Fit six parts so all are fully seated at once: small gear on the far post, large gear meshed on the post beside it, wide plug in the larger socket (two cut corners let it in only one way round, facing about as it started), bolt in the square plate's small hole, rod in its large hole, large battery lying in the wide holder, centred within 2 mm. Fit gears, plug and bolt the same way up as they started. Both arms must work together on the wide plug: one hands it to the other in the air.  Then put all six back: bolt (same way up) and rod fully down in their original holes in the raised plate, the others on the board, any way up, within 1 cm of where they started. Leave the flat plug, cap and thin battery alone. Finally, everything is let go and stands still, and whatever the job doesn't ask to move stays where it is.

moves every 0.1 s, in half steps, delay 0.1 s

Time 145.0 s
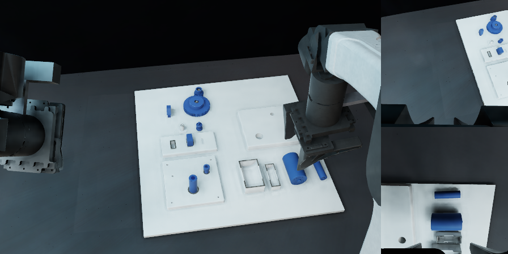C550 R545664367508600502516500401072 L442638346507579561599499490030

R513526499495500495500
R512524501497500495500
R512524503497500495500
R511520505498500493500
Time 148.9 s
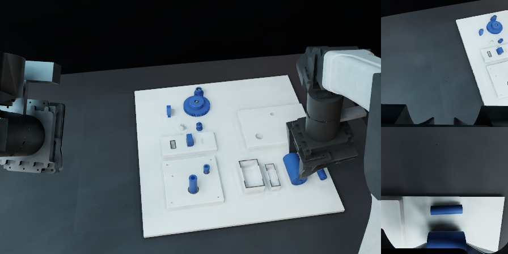C550 R549674367513599502515499401054 L442638346507579561599499490030

R498500500500500500489
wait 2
R499460506506502499490
R499420514512502501490
R488394505512502501490
R478374499510500502490
R451390482506500501490
R428418466499500504490
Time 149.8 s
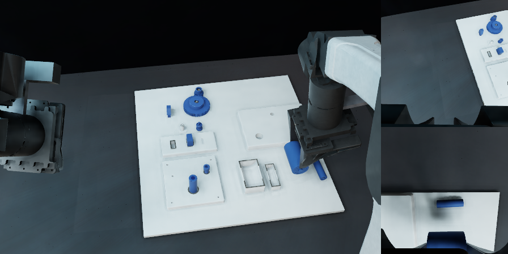C550 R546663369514599505514504401054 L442638346507579561599499490030

R413444452495500505490
R434456459495502505490
R439470471495506503490
R440482484495508503490
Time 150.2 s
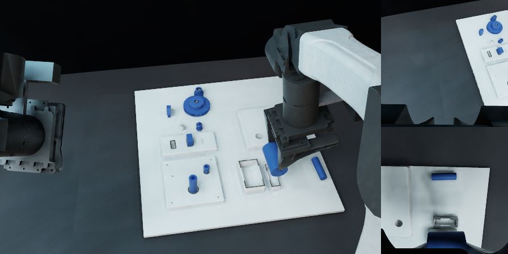C550 R535661363514599501517498401054 L442638346507579561599499490030

R439490489493506504490
R450502502497504505490
R468508515499504506490
R478506522502504507490
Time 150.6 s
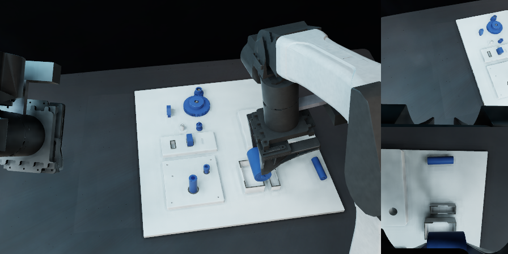C550 R528662362516599498516495401054 L442638346507579561599499490030

R479502528506504508490
R480502524506502508490
R483500521504502507490
R484500515501500506490
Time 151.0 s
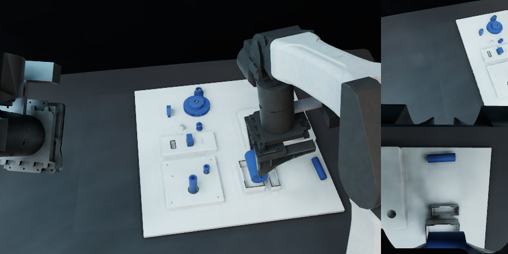C550 R528665363516599497514495401054 L442638346507579561599499490030

R488500505497500505490
R489498502495500505490
R489492502497500505490
R489490502499500506490
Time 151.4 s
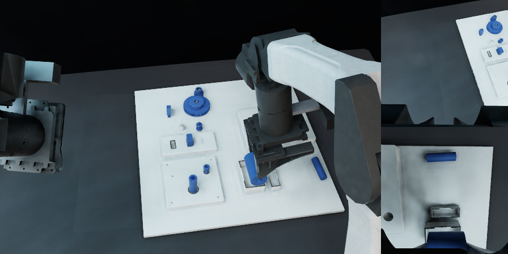C550 R528668363517598495514492401054 L442638346507579561599499490030

R489488503499500506490
R489488503499500506490
R489488503501500506490
R489486503501500506490
R489486503501500506490
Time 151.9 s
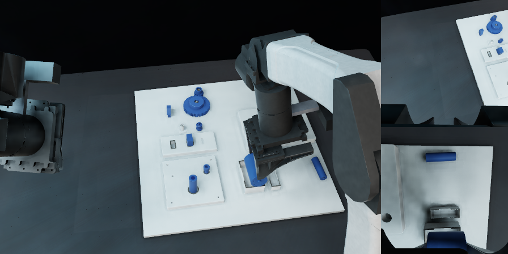C550 R528668363517598494514492401054 L442638346507579561599499490030

R489486503
R491488504
R494490501
R497496497
R497498495
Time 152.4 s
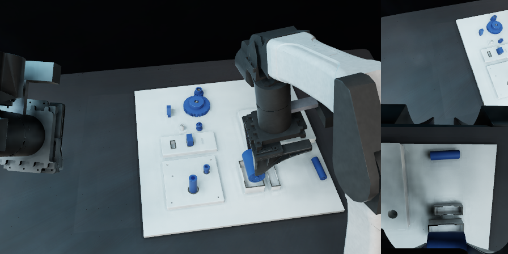C550 R527667364515599496514494401054 L442638346507579561599499490030

R499498496
hold
hold
hold
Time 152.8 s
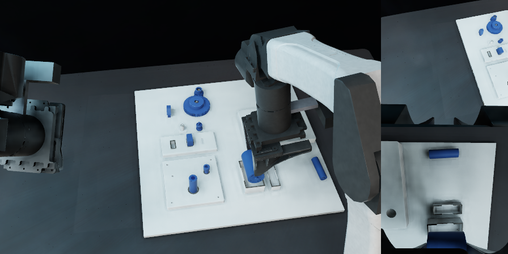C550 R526667364514599495513493401054 L442638346507579561599499490030

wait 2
R500502500
R500506502498500500490
R501510502
R501514504
R501514506
R500514510500502500490
R500518508
R500518508498500500490
R501520506
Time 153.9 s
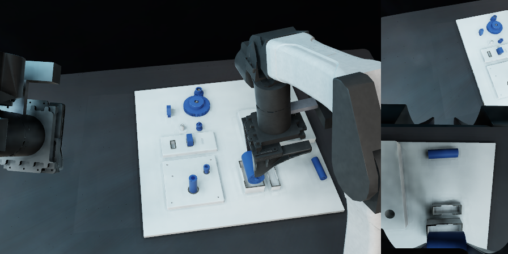C550 R526667364515599494513492401054 L442638346507579561599499490030

R501524506496500499490
R501520506
R501516506
R500512508
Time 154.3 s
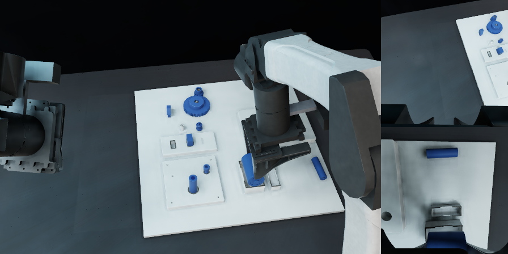C550 R526669363515599492513490401054 L442638346507579561599499490030

R500512508
R500512508
R500512508
R500510508
R500508508
R500508508
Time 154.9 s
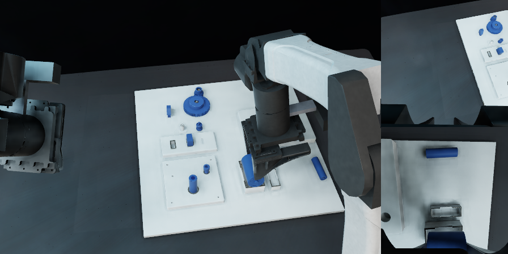C550 R527669363515599492513490401054 L442638346507579561599499490030

R500506508
R500506508
R500506508
R501506506
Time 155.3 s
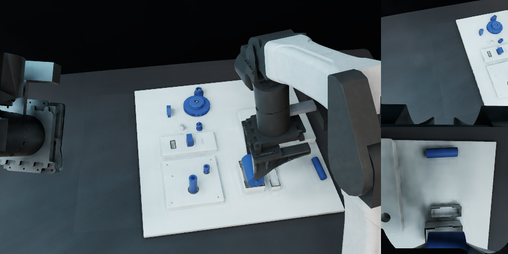C550 R527669364515599491513489401054 L442638346507579561599499490030

R501506506
R501506506
R501506506
R499506506
R499506506
R499506506
R499506506
R499506506
R499498504
R500488500
R500480500506502501490
R500474500508502502490
R500474500508500502490
R500474500508500502490
R500474500508500502490
R500474500508500502490
R500474500508500502490
R500474500508500502490
R501476496
R504482491
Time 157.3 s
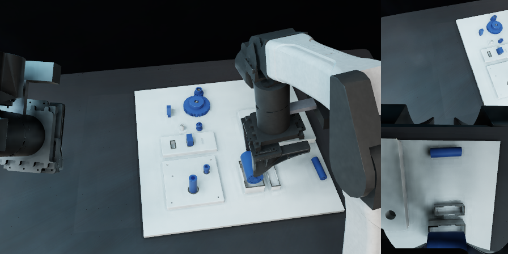C550 R526668365514599495514493401054 L442638346507579561599499490030

R505490489
R505500487495502497490
R505504487493502496490
R505504487493502496490
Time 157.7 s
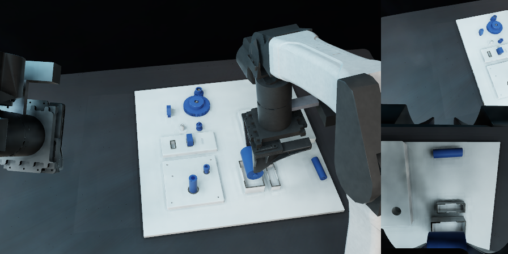C550 R526666365513599498513496401054 L442638346507579561599499490030

R505504489495500497490
R504504491
R504504493
R501504494
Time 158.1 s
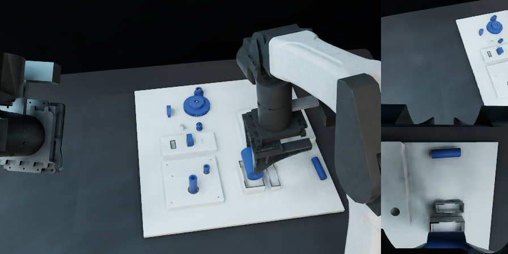C550 R526666365513599496513495401054 L442638346507579561599499490030

R501504496
R502504499
R502504499
R502504500
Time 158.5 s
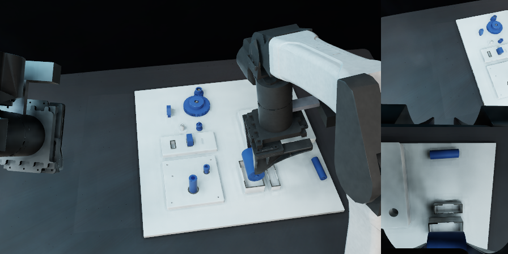C550 R526666364514599496513494401054 L442638346507579561599499490030

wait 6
R500508498496500499490
R500514498
R499516498
R498520500494500499490
R498520501
R499518504
R497514505
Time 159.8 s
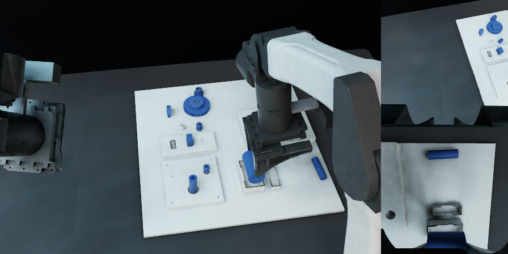C550 R527667364515599494513492401054 L442638346507579561599499490030

R496512507
R496514507
R497518505498500501490
R497516505
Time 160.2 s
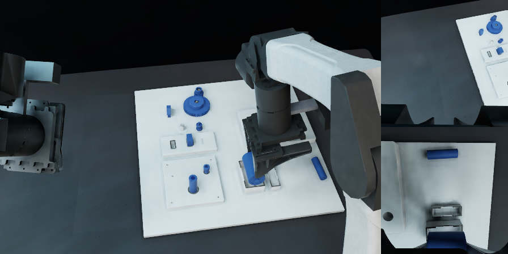C550 R527668364515599493513491401054 L442638346507579561599499490030

R497514505
R495512505
R495510505
R495508505
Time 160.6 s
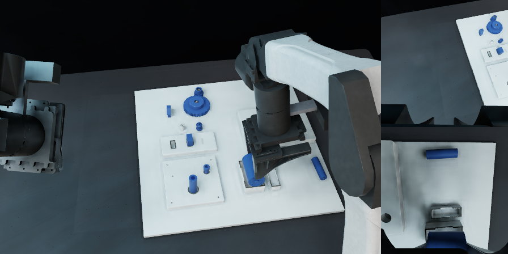C550 R527669364515598492513490401054 L442638346507579561599499490030

R495508505
R495508505
R495508505
R495508505
R497506505
R497506505
R497506505
R497506505
R497506505
R499506506
R499490504
R500474500
R500462500
R498450500
R498440500
R501434496
R503446488
R504456484
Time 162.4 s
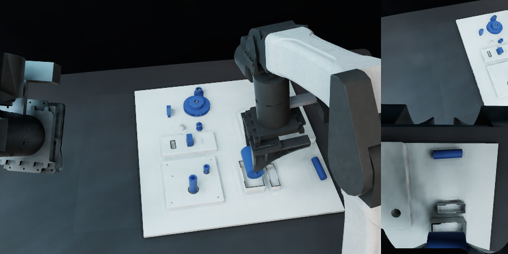C550 R526666366514599494513492401054 L442638346507579561599499490030

R504462484
R503464486
R502464490
R502464492
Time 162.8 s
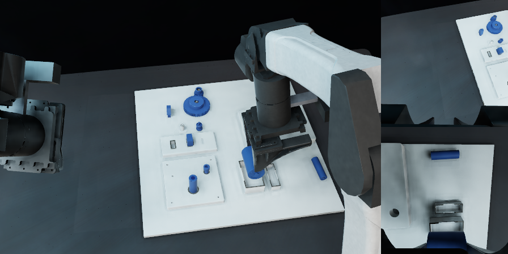C550 R526665365515599492513490401054 L442638346507579561599499490030

R502466492
R502474492
R502482492
R501484496
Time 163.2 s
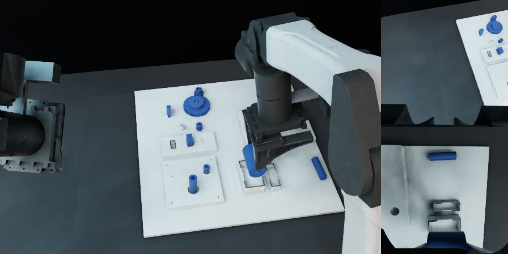C550 R527662364516598491513489401054 L442638346507579561599499490030

R500486500
R500492502
R497498503
R497502503
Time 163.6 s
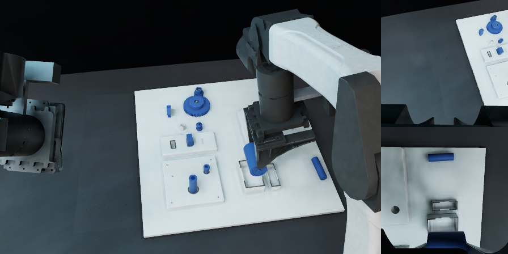C550 R527660364515599492513490401054 L442638346507579561599499490030

R499502504
R499502504
R499502504
R497502503
R497502503
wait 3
R502500490504500501490
R505494481510500502490
R502506484508500502490
R500516492
R496530507
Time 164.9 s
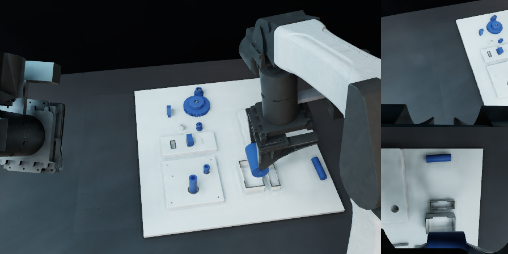C550 R527659362514599496513494401054 L442638346507579561599499490030

R496536507
R497538503
R499542498494500499490
R499544496490500498490
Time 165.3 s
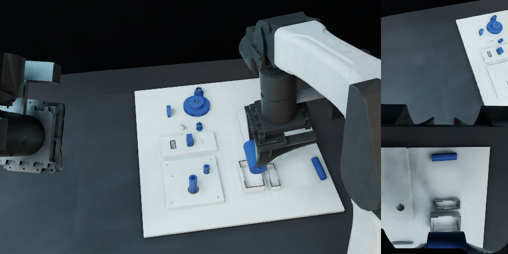C550 R527659364513599499513497401054 L442638346507579561599499490030

R500546492488500497490
R500548492488500497490
R500542492490500498490
R502540492492500498490
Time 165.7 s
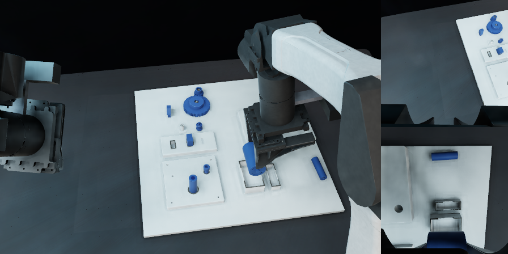C550 R526661365513599497513495401054 L442638346507579561599499490030

R502538492492500498490
R502538490490500498490
R503536488491500496490
R503536488491500496490
